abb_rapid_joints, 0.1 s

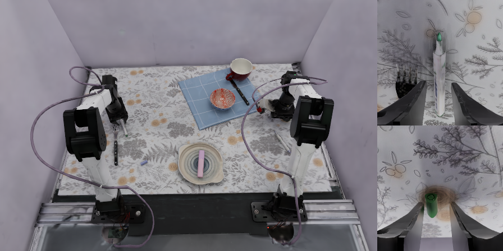R joints -10 127 98 -60 0 -100, 419 -414 18, 2 -1 -100, 100 1 2, 27. L joints 5 115 84 -43 -5 -17, 403 345 33, 26 11 -96, 39 -92 0, 27. Camera -179 13 943, 52 2 -86, -1 -100 -3
T_ROB_R: MoveAbsJ [-9.9,127.1,97.8,-60.3,-0.2,-100.3], vmax, fine, tool0;
T_ROB_R: g_MoveTo 26.5;
T_ROB_L: MoveAbsJ [4.9,115.3,83.9,-43.4,-4.9,-17.0], vmax, fine, tool0;
T_ROB_L: g_MoveTo 26.5;

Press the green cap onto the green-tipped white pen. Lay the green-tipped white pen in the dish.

T_ROB_R: MoveAbsJ [-10.1,127.1,96.8,-60.2,-0.1,-100.6], vmax, fine, tool0;
T_ROB_R: g_MoveTo 26.1;
T_ROB_L: MoveAbsJ [5.1,117.3,83.3,-42.0,-4.3,-16.4], vmax, fine, tool0;
T_ROB_L: g_MoveTo 25.8;
